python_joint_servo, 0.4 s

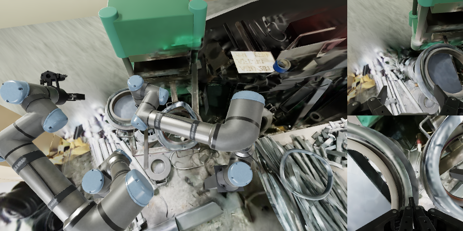R joints -26 -109 -84 -76 90 96, 387 118 219, 0 0 -100, -52 -85 0, 0. L joints -45 -53 -110 -84 70 41, 377 446 436, 49 1 -87, 1 -100 -1, 87. Camera -85 -47 1090, 46 0 -89, -4 -100 -2
right.servo_j([-0.446, -1.906, -1.473, -1.334, 1.571, 1.672])
right.gripper.move(0.000)
left.servo_j([-0.779, -0.929, -1.923, -1.474, 1.222, 0.714])
left.gripper.move(0.087)

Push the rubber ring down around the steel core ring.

right.servo_j([-0.453, -1.880, -1.311, -1.525, 1.571, 1.665])
right.gripper.move(0.041)
left.gripper.move(0.088)
